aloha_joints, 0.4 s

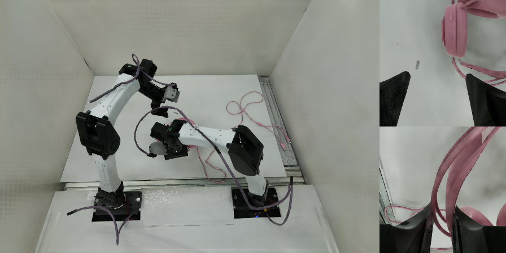R joints 63 116 92 -61 1 -38, 194 19 78, 6 8 -100, 98 19 7, 20. L joints -20 114 113 -75 42 83, 365 76 205, -7 -68 -73, -96 26 -15, 79. Camera -121 -4 857, 51 -2 -86, -2 -100 0
[-0.348, 1.992, 1.965, -1.312, 0.736, 1.449, 0.95, 1.097, 2.022, 1.607, -1.069, 0.019, -0.666, 0.24]

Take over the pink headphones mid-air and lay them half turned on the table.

[-0.392, 1.979, 1.929, -1.296, 0.731, 1.431, 0.94, 1.104, 1.968, 1.621, -1.068, 0.065, -0.686, 0.00]
